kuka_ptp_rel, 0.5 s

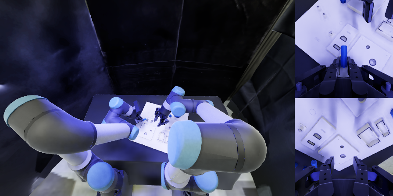R joints -184 -90 128 -111 -66 55, 356 -40 116, -23 43 -87, -88 -47 1, 40. L joints -211 -87 143 -168 -109 38, 394 84 95, 15 -46 -88, -95 -31 0, 13. Camera -120 5 932, 65 3 -76, 2 -100 -2

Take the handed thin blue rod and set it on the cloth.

R: PTP_REL {A1 -5.57, A2 -1.65, A3 4.09, A4 7.04, A5 -16.83, A6 -37.56}
R: GRIP(45.0)
L: PTP_REL {A1 13.33, A2 4.60, A3 1.72, A4 -10.51, A5 8.02, A6 -18.04}
L: GRIP(0.1)
